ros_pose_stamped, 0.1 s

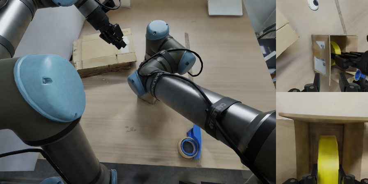R 515 4 108, 0 0 -100, -40 -92 0, 32. L 601 156 247, -26 -59 -76, -31 -70 65, 34. Camera 105 7 788, 44 9 -89, 9 -99 -5
right_pose: {position: {x: 0.5150, y: 0.0041, z: 0.1081}, orientation: {x: -0.979, y: 0.206, z: 0.000, w: 0.001}}
right_gripper: {position: 0.0325}
left_pose: {position: {x: 0.6008, y: 0.1559, z: 0.2473}, orientation: {x: 0.918, y: -0.196, z: -0.072, w: 0.337}}
left_gripper: {position: 0.0345}

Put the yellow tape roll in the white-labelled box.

right_pose: {position: {x: 0.5145, y: 0.0040, z: 0.1022}, orientation: {x: -0.979, y: 0.206, z: 0.000, w: 0.001}}
right_gripper: {position: 0.0004}
left_pose: {position: {x: 0.6007, y: 0.1557, z: 0.2472}, orientation: {x: 0.918, y: -0.196, z: -0.072, w: 0.337}}
left_gripper: {position: 0.0347}
